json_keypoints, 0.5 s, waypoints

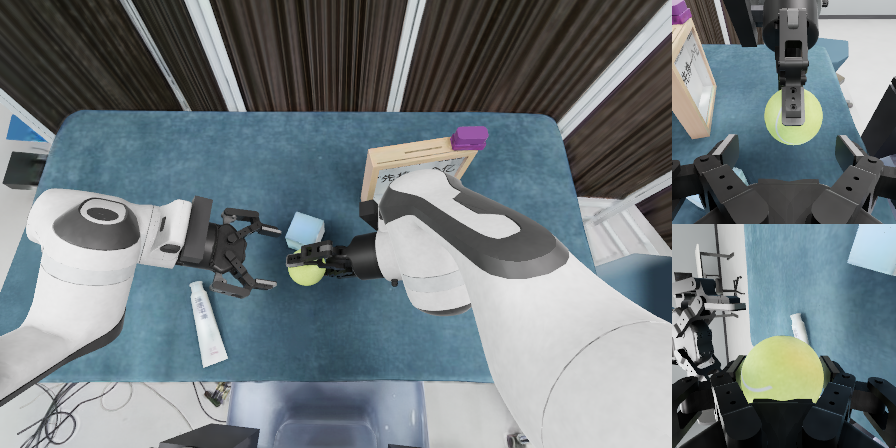R 401 61 204, -8 86 -50, 4 -50 -87, 63. L 402 114 228, 7 -86 -51, -100 -8 0, 85. Camera 222 -7 835, 39 3 -92, 10 -99 1
{"right": {"points": [409.8, -42.4, 264.2, 399.2, 81.9, 240.3, 402.3, 40.3, 168.0]}, "left": {"points": [394.1, 217.2, 289.0, 350.0, 110.2, 227.7, 454.4, 118.2, 228.1]}}

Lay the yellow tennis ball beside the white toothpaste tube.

{"right": {"points": [410.2, -42.2, 264.5, 400.1, 72.1, 223.2, 401.8, 50.3, 185.4]}, "left": {"points": [390.4, 215.7, 292.8, 346.4, 107.8, 232.9, 451.0, 116.1, 233.1]}}
